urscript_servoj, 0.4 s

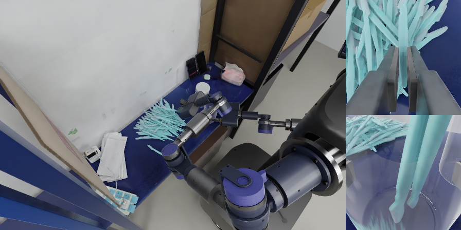R joints 83 -107 -101 -77 133 0 -150, 434 -25 60, 83 48 -28, 50 -87 0, 84. L joints 35 84 -10 -80 -19 97 -105, 558 116 107, 57 19 -80, 33 -94 2, 6. Camera 85 635 1160, 38 -38 -84, -70 -71 0
servoj([1.4550, -1.8756, -1.7601, -1.3501, 2.3163, 0.0070, -2.6237]) # right
rq_move(17) # right
servoj([0.6117, 1.4728, -0.1780, -1.4001, -0.3270, 1.6939, -1.8393]) # left
rq_move(237) # left

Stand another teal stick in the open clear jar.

servoj([1.4585, -1.8731, -1.7772, -1.3617, 2.3217, -0.0436, -2.6092]) # right
rq_move(28) # right
servoj([0.5128, 1.6498, -0.5053, -1.3752, -0.5190, 1.9233, -1.9712]) # left
rq_move(255) # left
